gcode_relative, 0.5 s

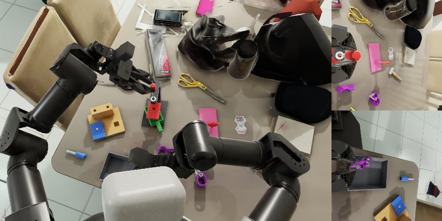R 248 62 152, 6 57 -82, 99 -12 -1, 14. L 537 22 268, -5 -76 -65, -100 7 0, 19. Camera 32 -48 1164, 42 2 -91, 7 -100 1

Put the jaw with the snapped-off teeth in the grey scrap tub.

T1 G91 G1 X5.7 Y-19.5 Z10.4 A0.2 B0.0 C6.8 S13.2
T2 G91 G1 X0.0 Y0.0 Z0.0 A0.0 B0.0 C0.0 S0.0
